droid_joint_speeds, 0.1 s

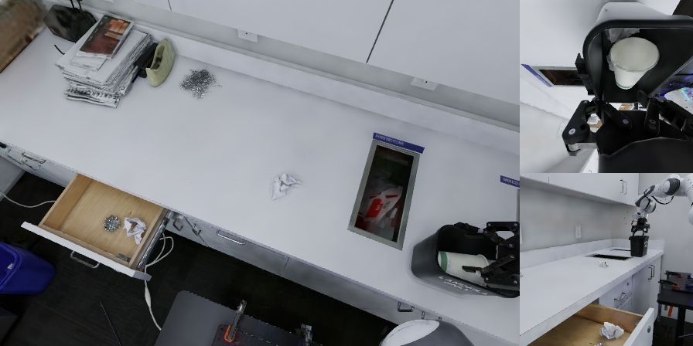R joints -48 40 0 -73 24 85 -142, 499 -381 168, 3 58 -81, -100 3 -1, 77. Camera 220 33 867, 41 15 -90, 33 -95 -1

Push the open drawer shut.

[0.08, -0.17, -0.03, -0.12, -0.11, 0.11, 0.05, 0.12]
